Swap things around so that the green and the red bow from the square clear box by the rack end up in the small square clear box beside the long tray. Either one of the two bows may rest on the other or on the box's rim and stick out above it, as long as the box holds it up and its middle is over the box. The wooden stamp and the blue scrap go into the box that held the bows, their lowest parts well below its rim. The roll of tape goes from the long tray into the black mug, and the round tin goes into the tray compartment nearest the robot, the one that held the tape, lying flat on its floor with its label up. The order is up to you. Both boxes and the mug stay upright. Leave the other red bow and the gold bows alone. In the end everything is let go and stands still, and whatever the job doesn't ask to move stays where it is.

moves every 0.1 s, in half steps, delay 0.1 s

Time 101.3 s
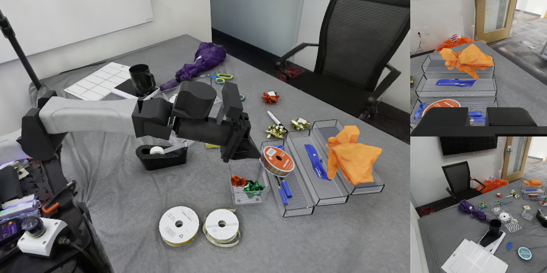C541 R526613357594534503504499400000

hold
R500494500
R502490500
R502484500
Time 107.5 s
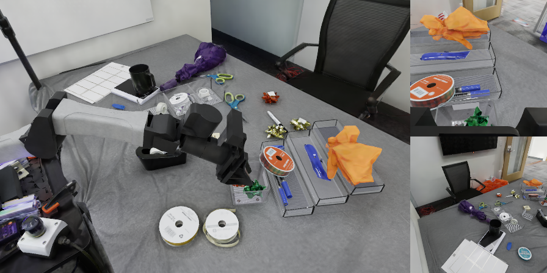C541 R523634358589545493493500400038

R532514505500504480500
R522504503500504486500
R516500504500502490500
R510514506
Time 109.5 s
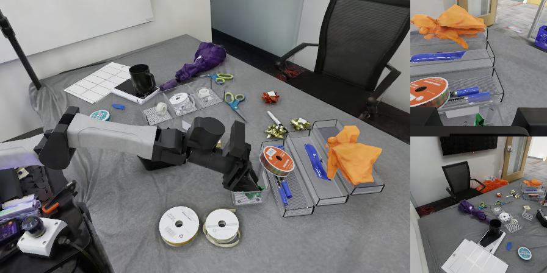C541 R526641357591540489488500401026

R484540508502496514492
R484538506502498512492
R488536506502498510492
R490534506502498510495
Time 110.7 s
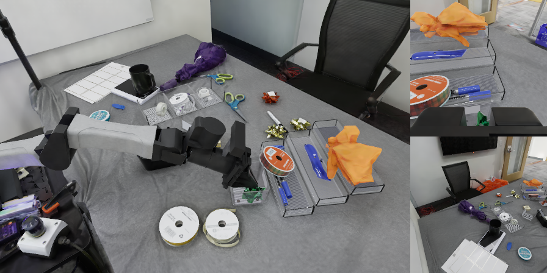C541 R526641358590541490489500401003

R486532504500498510500
R486534504502498512500
R486534504502498512500
R486532504500498512500
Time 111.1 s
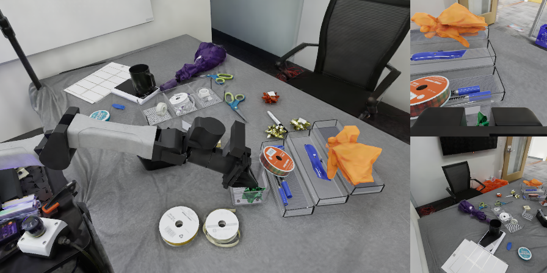C541 R526641358591541490489500401003

R486532504500500510500
R488532504500500510500
R486532504500500510500
R486532502500500510500
R486532502500500510500
R486532504500500512500
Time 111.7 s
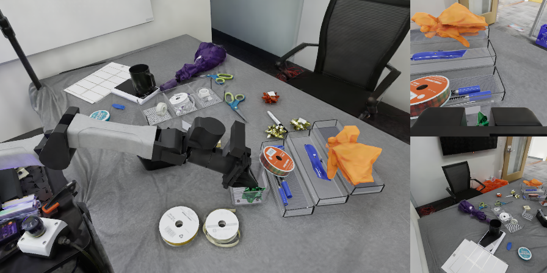C541 R526641358591541490489500401003

R486532504500500512500
R488526502500500510500
R490518502500500508500
R492510502500500506500
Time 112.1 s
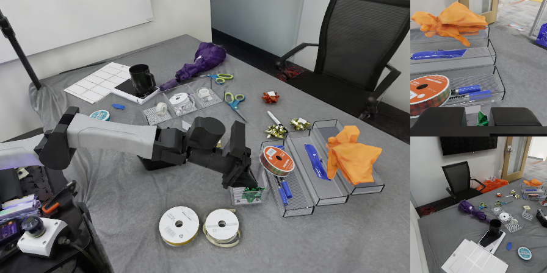C541 R526642358590542490489500401003

R492504502
R494496502500500504500
R494490500
R496482500500500502500
R496474500
R498468500500500500500
R498464500
R498464500
R500464500
R500464500
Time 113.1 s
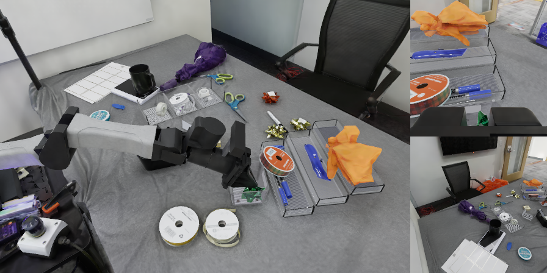C541 R526642358590542491490500401003

R500462500
R504462498498500494500
R506460498498500492500
R506462496498500492500
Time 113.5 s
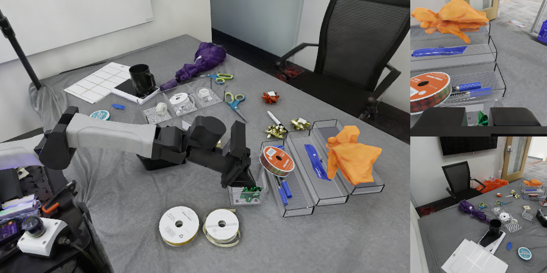C541 R525642358589544491490501401002

R506462496498500492500
R506464498498502492500
R508464496498502492500
R510464496498502492500
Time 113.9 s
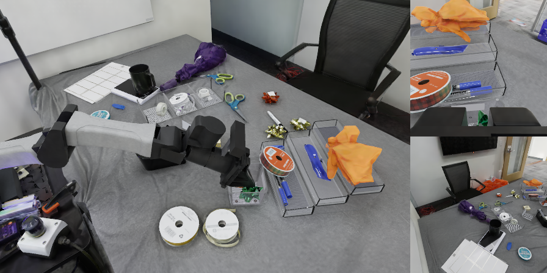C541 R524642358589545491490501400002

R510464498498500492500
R510464498498500492500
R512466498500500490500
R512466498500500490500
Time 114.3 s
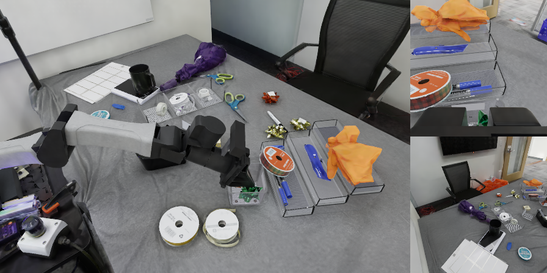C541 R524642358589546491490500400002

R510466498500500490518
R510468498500500490518
R510468498500500492512
R510474498500500492500
R510472498500500492500
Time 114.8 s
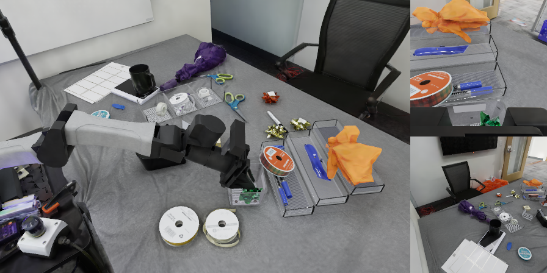C541 R524641358589545492490501400020

R508480500500500494500
R508482500500500494500
R512430500500500486500
R514382500500500480500
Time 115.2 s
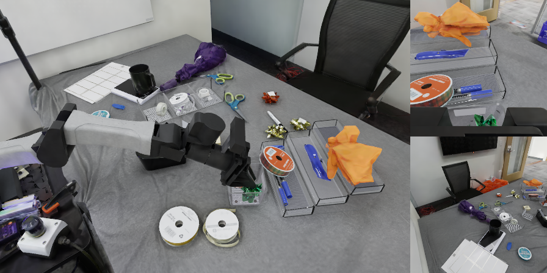C541 R525639358590544492490501400020

R504330500499500476500
R496284502499498474500
R456330503498494498511
R422408504497488524511
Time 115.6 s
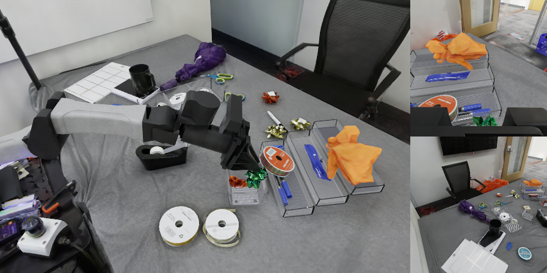C541 R526617358594534492491502400023

R394512505499486550518
R386594509498484566511
R392642505500486570507
R398648502500488568500
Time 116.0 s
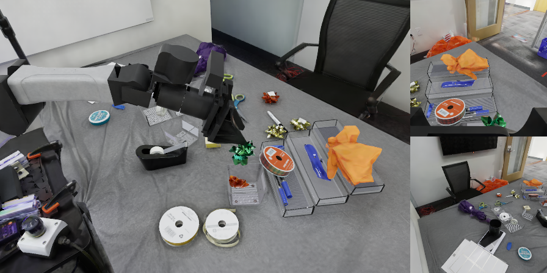C541 R515601360591542496496501400045

R416636498501492556500
R432614494501494546500
R454574493499496530500
R470548491500496520500
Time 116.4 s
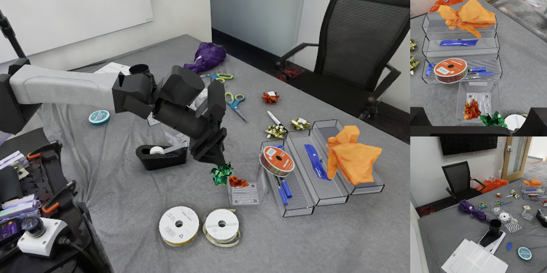C541 R504618361578563500499501400044

R478542491500498514500
R480538492500498512500
R482538490500498512500
R482536492500498512500
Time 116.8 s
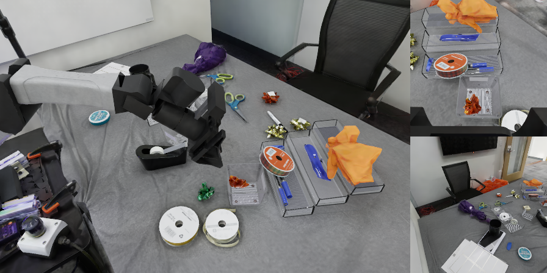C541 R503619361576565500500501400044

R486528492500500508500
R490522494500500506500
R492516498
hold
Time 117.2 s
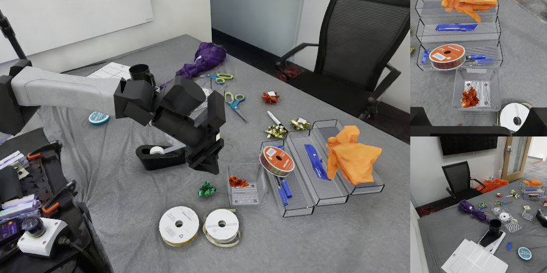C541 R501623360573568500500500400044

R504494502
R504492502
R504492502
R504492502
R504492502
R504494502
R504494502
R504494502
R504492502
R496478502
R488464504500500500500
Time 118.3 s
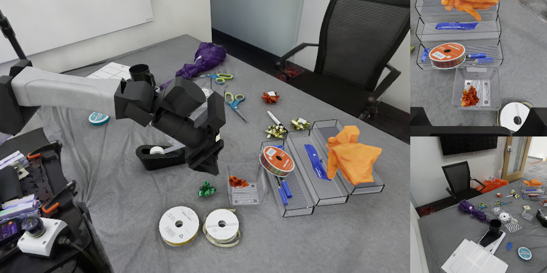C541 R500624360573569501500501400044

R464480505500500512522
R442502507499500526522
R424536506501500538512
R412568506501500546500
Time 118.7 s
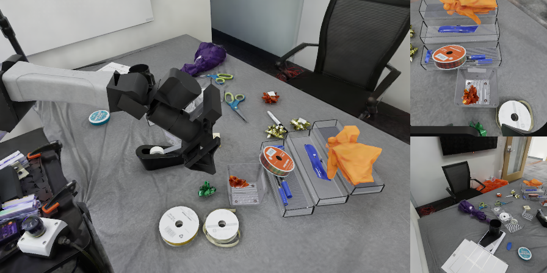C541 R497619360572570501500501400067

R420574506499500544500
R430570506499500540500
R452548505499502528500
R468536503500502520500
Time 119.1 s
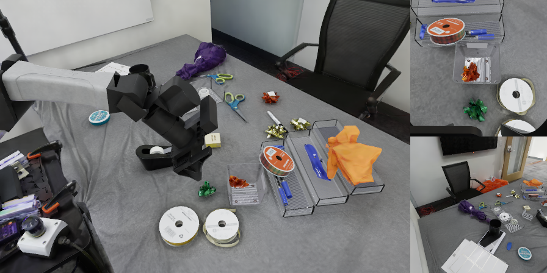C541 R489626360560580501500501400066

R476532503500502516500
R480530504500500514500
R482528504500500512500
R482528504500502512500
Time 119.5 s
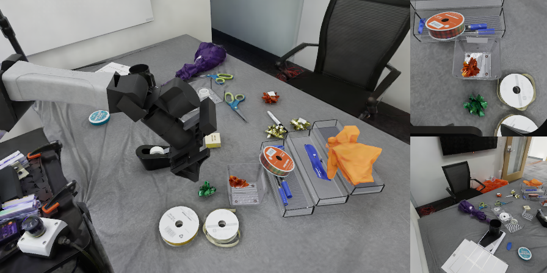C541 R487626360558581501500501400066

R486526504500502512500
R488524504500500510500
R494520504500500506500
R502516504
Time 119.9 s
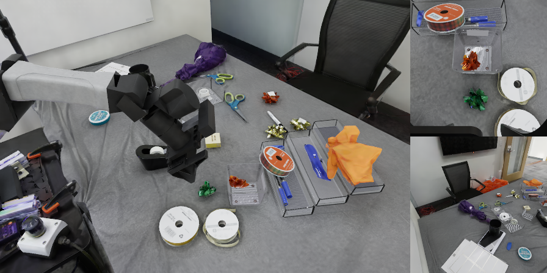C541 R485628360555584501500501400066

R506514502
R506514500
R504510498
R504502498
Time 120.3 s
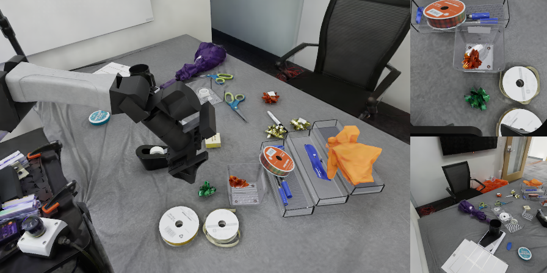C541 R485630361553585501501501400066

R504494498
R504494498
R504494498
R504494498
R504494498
R504494498
R504494498
R504494498
R504494498
R510508498500500498505
R514520500500500498505
R522550503
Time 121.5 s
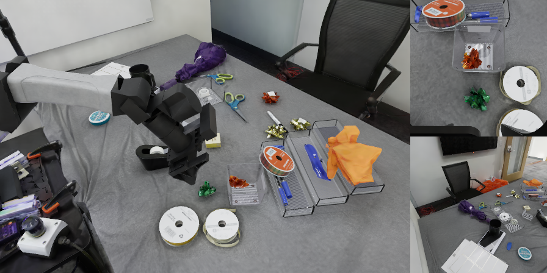C541 R485630361554584501500501400069

R530582503
R532600503
R530604505
R528582505
